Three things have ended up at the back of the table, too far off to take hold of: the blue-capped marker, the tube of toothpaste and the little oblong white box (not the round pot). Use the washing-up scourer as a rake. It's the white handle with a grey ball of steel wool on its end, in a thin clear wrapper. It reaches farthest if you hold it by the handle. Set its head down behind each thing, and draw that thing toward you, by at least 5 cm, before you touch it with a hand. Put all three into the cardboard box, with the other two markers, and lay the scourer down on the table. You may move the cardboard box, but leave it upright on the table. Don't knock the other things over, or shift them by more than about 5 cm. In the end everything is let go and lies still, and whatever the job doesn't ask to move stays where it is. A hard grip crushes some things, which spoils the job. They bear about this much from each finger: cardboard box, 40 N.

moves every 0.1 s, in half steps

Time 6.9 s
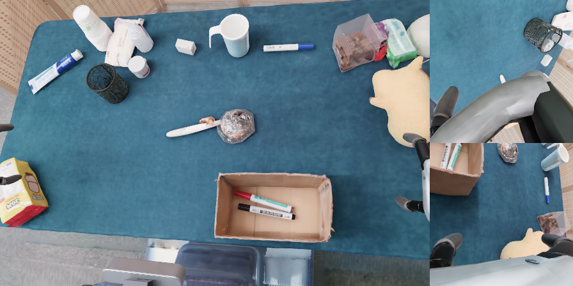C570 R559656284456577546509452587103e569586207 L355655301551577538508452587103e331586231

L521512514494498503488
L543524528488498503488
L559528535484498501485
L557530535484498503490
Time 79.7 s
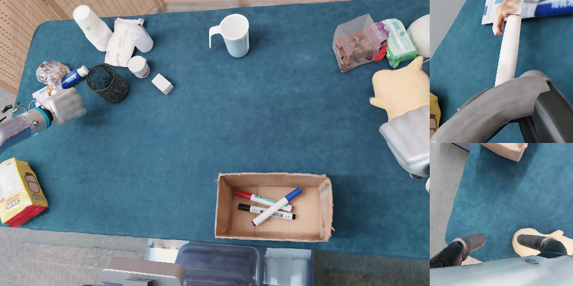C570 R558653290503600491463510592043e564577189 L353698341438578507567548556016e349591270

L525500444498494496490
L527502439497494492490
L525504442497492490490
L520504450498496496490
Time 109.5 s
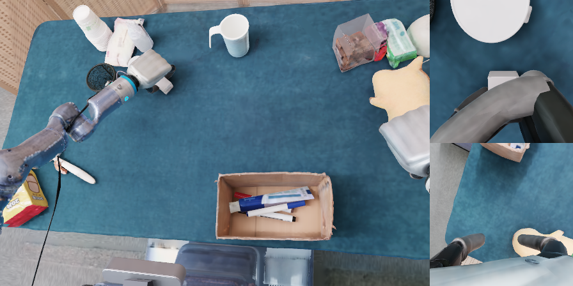C570 R558653290503600491463510592044e564577189 L423708366498600501569501572028e386619281

L504502498500500500477
L502484500
L500470500
L504444498498504496490
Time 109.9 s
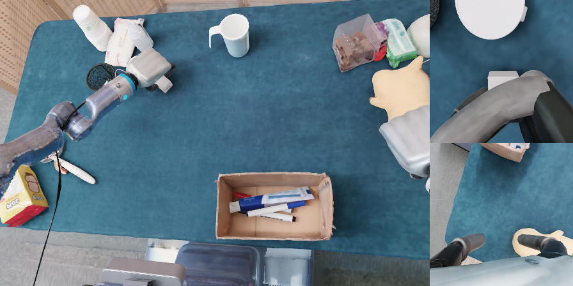C570 R558653290503600491463510592045e564577189 L423704365498600501570501571028e382614282

L507428493498506496490
L511412489498514496490
L518406480493520493490
L518408480496528498490
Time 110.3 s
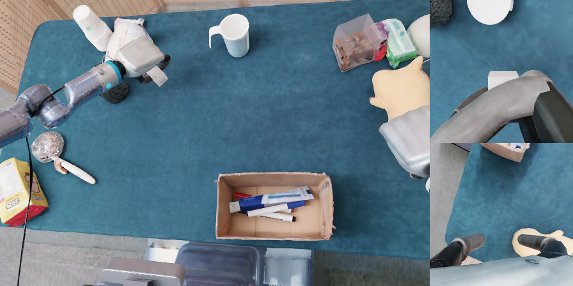C570 R558653290503600491463510592045e564577189 L425687362503600496577500564028e376598285

L522412476496532496490
L515450485500522500490
L502484498504508504490
L500502496
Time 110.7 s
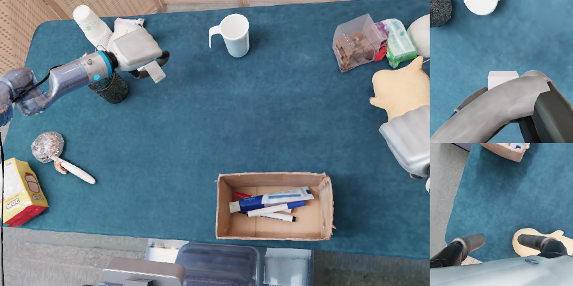C570 R558653290503600491463510592045e564577189 L428678360503600495584500555028e377589286

hold
hold
hold
hold
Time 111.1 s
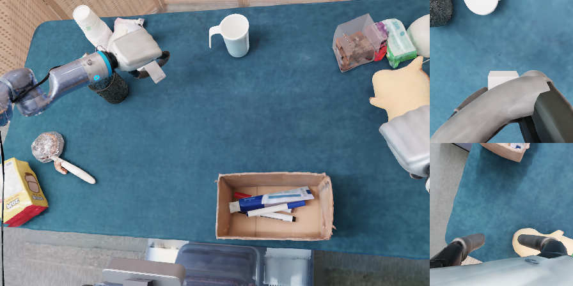C570 R558653290503600491463510592045e564577189 L428678360503600495583500555028e376589286

hold
hold
L516492477498506498490
L532486451498510498490
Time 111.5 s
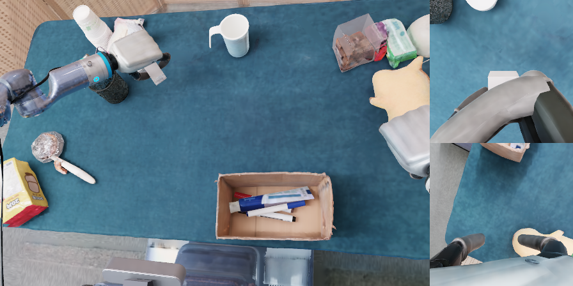C570 R558653290503600491463510592045e564577189 L429677357503600495585500553028e375587285

L530488457498508498490
L530488457496506496490
L530484449498508498490
L541482438496510496490
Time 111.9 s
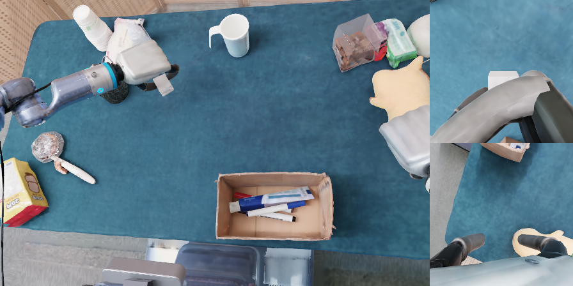C570 R558653290503600491463510592045e564577189 L436674347504600493588500547028e372583284

L525490462496504498490
L523490464496506498490
L528486451498508498490
L541484438498510498490
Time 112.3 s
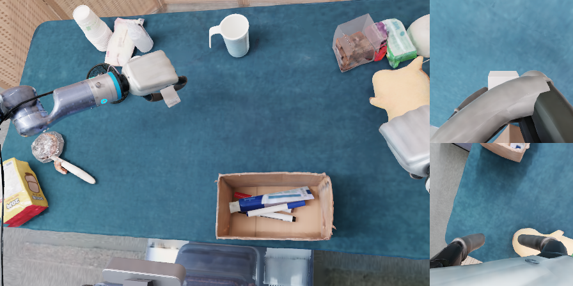C570 R558653290503600491463510592045e564577189 L442672338504600492591500542028e370580283

L527490460496504496490
L525490462496506498490
L528488451498508500490
L541482436496510496490
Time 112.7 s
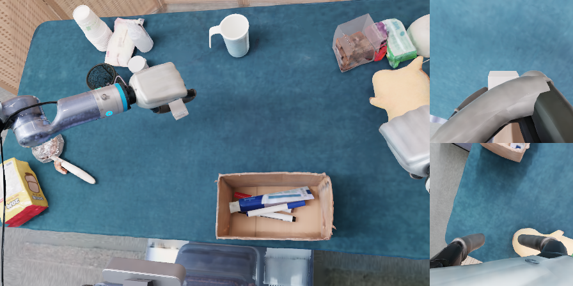C570 R558653290503600491463510592045e564577189 L448669328504599490593500537028e368579282

L525490460496506496490
L523492464498506498490
L530488451498508498490
L543484434494510497490
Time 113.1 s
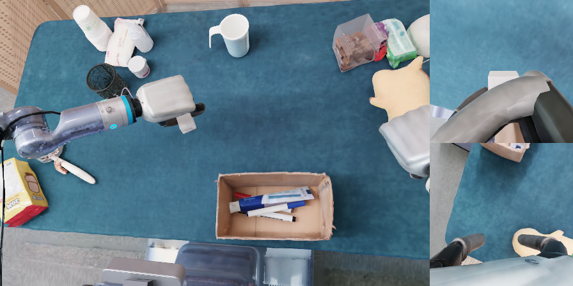C570 R558653290503600491463510592045e564577189 L453667319504599488595500532028e368577282

L527490462496506498490
L525490462498506498490
L530488451498508498490
L543486434496510496490
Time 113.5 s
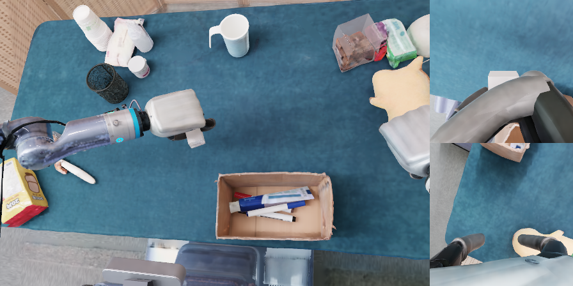C570 R558653290503600491463510592045e564577189 L460665309505599486596499527028e371574282

L525492464498506498490
L523492462498506498490
L530490451498508498490
L541488434496510496490
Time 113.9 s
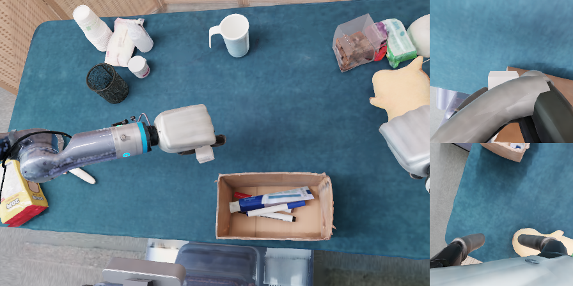C570 R558653290503600491463510592045e564577189 L465663300505599485598498521028e376571283

L525494462498506498490
L525496460498506498490
L532496449498508498490
L542494430496512498490
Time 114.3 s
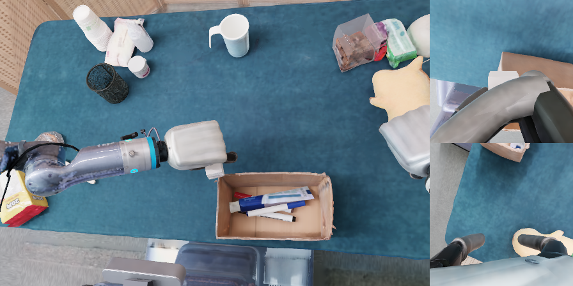C570 R558653290503600491463510592045e564577189 L471662291505598483599498516028e382570284

L524496458498506498490
L525498460498506498490
L532500451498508498490
L541500434496512498490
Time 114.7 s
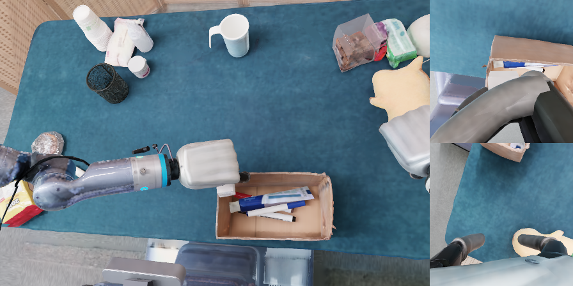C570 R558653290503600491463510592045e564577189 L477661281505598481599497511028e389570285

L539506436496512498490
L541510436496512496490
L525506462498508498490
L518512480498504498490
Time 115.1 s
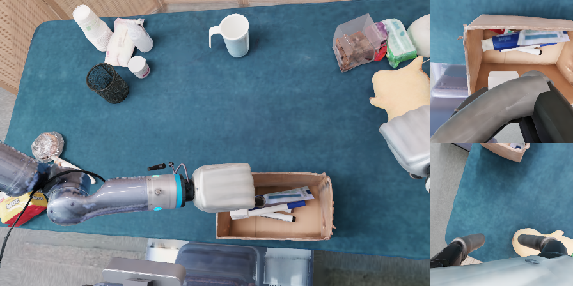C570 R558653290503600491463510592045e564577189 L483663271505598479600496504028e397573286

L521522488500504498490
L533540487
L542554492
L526538496
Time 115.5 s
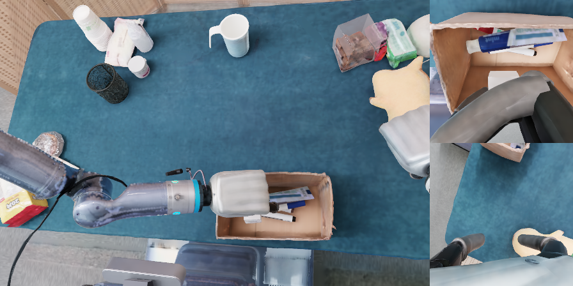C570 R558653290503600491463510592045e564577189 L489670269505598479600495502028e404581287

L526538494
L536550495
L533550491
L534548493
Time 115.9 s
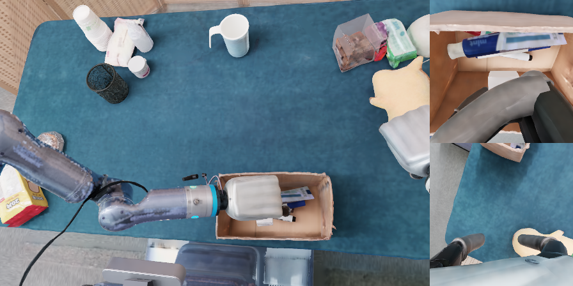C570 R558653290503600491463510592045e564577189 L495679269505598479600495503028e410589287

L540554495
L536548493
L533546491
L533544491
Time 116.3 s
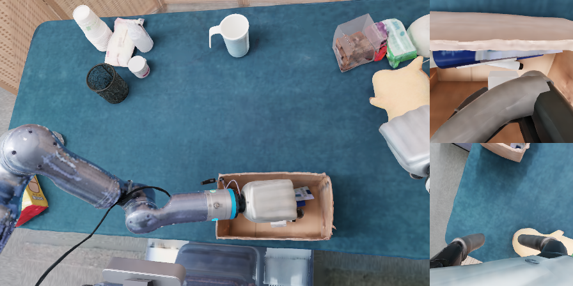C570 R558653290503600491463510592045e564577189 L502689268506598479600495503028e416599284

L529542489
L523530492
L518524494
L516520495
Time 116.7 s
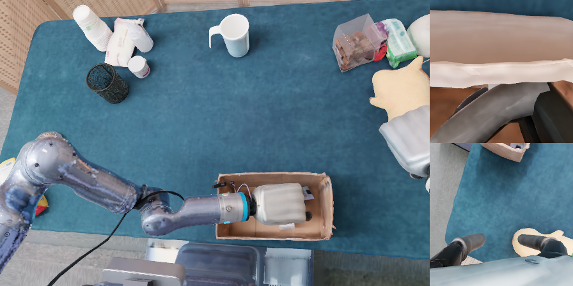C570 R558653290503600491463510592045e564577189 L507695267506598479600495503028e419605282

L514518495e519510488
L512514495e517506490
L510514497
L510512497
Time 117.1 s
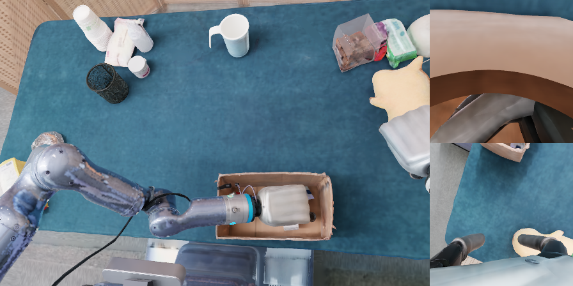C570 R558653290503600491463510592045e564577189 L509698267506598479600495503028e422607280

L508512495
L508512495
L506508496
L504504496
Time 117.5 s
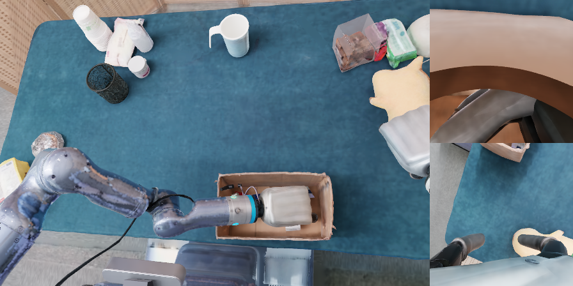C570 R558653290503600491463510592045e564577189 L510700266506598479600495503028e423609279

hold
hold
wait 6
L500500500500500500530
L500500500498500500530
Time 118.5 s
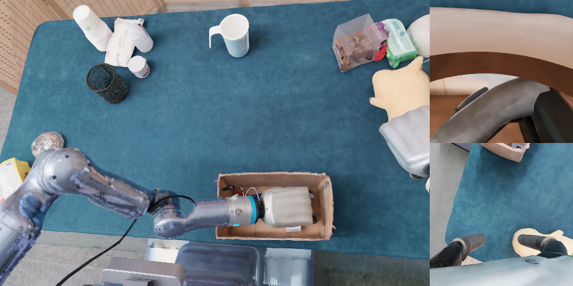C570 R558653290503600491463510592045e564577189 L510700266506597478600495502036e423609279

L500498500498500500519
L498500502500500502506
L498498502
hold
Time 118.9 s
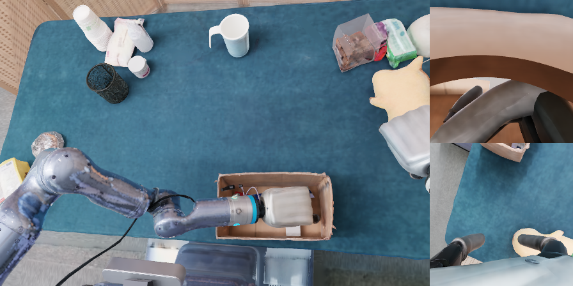C570 R558653290503600491463510592045e564577189 L510700266505597478600495503045e422608279

L486480501
L472460504
L455434512
L443418513
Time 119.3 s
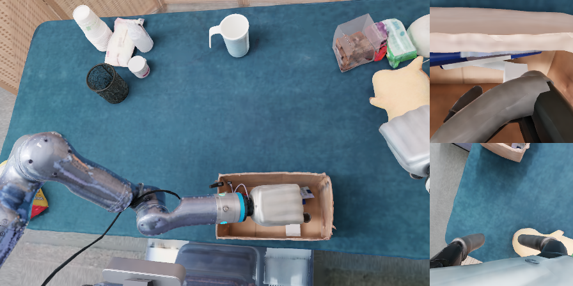C570 R558653290503600491463510592045e564577189 L503690267505597478600495502045e418599283

L435408514
L433406514
L431406514
L431406514
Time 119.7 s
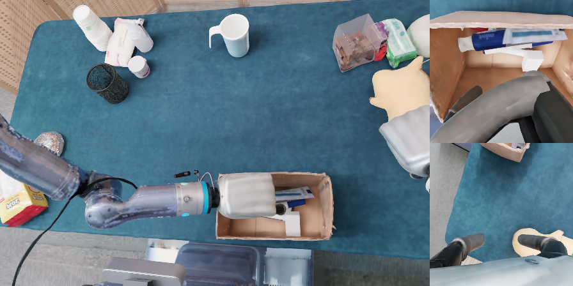C570 R558653290503600491463510592045e564577189 L490671269505597478600495502046e406581287

L433432520502496500500
L438458527502494502500
L450478524500494504500e457462492
L448482527502494504516
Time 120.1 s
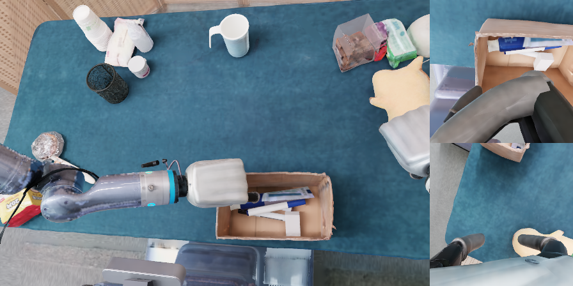C570 R558653290503600491463510592045e564577189 L479662274505598479600496506049e393570285

L440482529502496504516
L444486531500494504509
L446484531502494502516
L442480529502496502516
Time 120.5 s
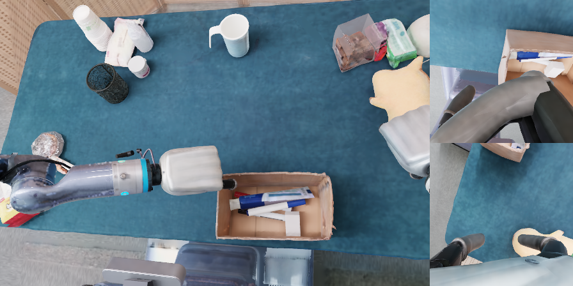C570 R558653290503600491463510592045e564577189 L467659280504598480600498509067e381565282

L444484531502496504509
L452486528502496504517
L458486524502496502516
L464488521504496502509
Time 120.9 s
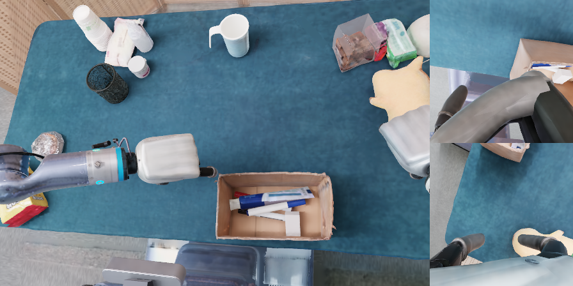C570 R558653290503600491463510592045e564577189 L458656285503598481599499512083e371562277

L471490516
L483494508
L485496509502500502516
L485494511500498502516
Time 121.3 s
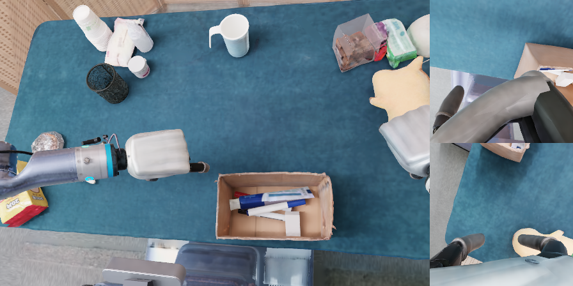C570 R558653290503600491463510592045e564577189 L454654287503598482599500513093e367561274

L485494511500498500509
L487496511
L487496509502498502500
L487494509e499488492
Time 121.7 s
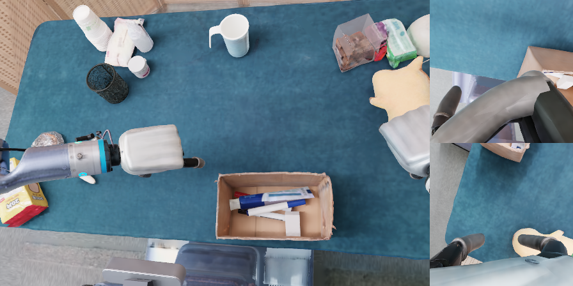C570 R558653290503600491463510592045e564577189 L451653289503598482599500514097e365560273

L490496505
L496498504
hold
hold
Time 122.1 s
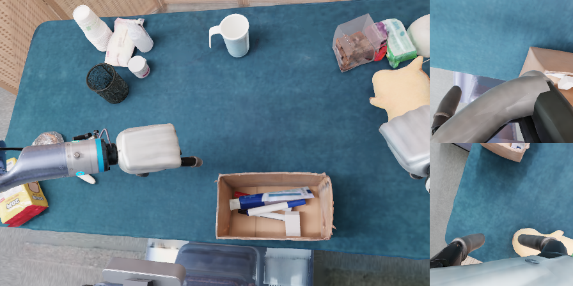C570 R558653290503600491463510592045e564577189 L451653289502598482599500514097e365559272

hold
hold
hold
hold
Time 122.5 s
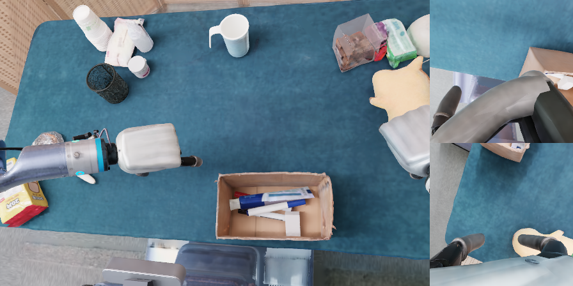C570 R558653290503600491463510592045e564577189 L451653289502598482599500514097e365559272

hold
hold
hold
hold
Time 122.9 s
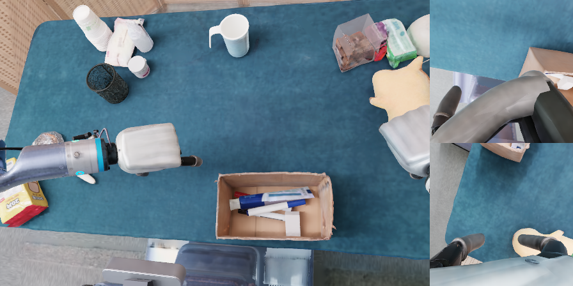C570 R558653290503600491463510592045e564577189 L451653289502598482599500514097e365559272

hold
hold
hold
hold
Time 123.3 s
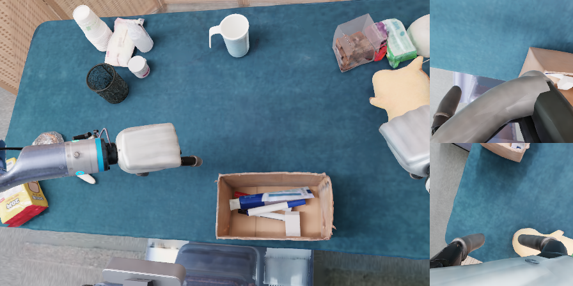C570 R558653290503600491463510592045e564577189 L451653289502598482599500514097e365559272

done
